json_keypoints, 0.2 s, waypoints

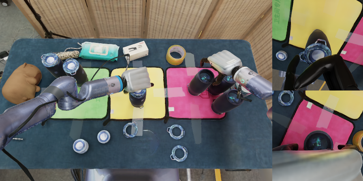R 563 -317 198, -11 23 -97, 89 45 0, 85, tips -11 81 133, -19 151 142, -27 81 91, -40 84 74, -56 80 64. L 495 -17 190, -12 -4 -99, 35 -94 0, 86, tips 21 76 136, 32 148 144, 34 79 85, 49 83 74, 61 81 59. Camera 229 -18 865, 35 1 -94, 3 -100 0
{"right": {"points": [576.5, -344.7, 313.8, 516.0, -341.2, 197.7, 609.8, -293.7, 197.8], "thumb": [-10.8, 81.2, 133.4], "index": [-19.2, 150.8, 142.4], "middle": [-26.5, 81.1, 90.6], "ring": [-39.9, 83.6, 74.4], "little": [-55.9, 79.6, 64.5]}, "left": {"points": [509.5, -11.5, 309.3, 513.5, -66.7, 190.2, 476.0, 33.0, 190.4], "thumb": [21.4, 76.0, 135.9], "index": [32.4, 148.5, 143.7], "middle": [33.9, 78.8, 84.9], "ring": [48.9, 82.6, 74.4], "little": [61.1, 81.3, 59.0]}}

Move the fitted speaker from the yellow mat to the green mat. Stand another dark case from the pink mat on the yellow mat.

{"right": {"points": [576.4, -344.9, 295.5, 513.1, -342.2, 179.5, 612.3, -292.3, 179.7], "thumb": [-10.8, 82.0, 132.9]}, "left": {"points": [510.0, -11.8, 291.7, 514.8, -70.7, 172.8, 474.5, 35.3, 172.8], "thumb": [21.4, 76.4, 135.7], "index": [32.5, 148.1, 143.7]}}
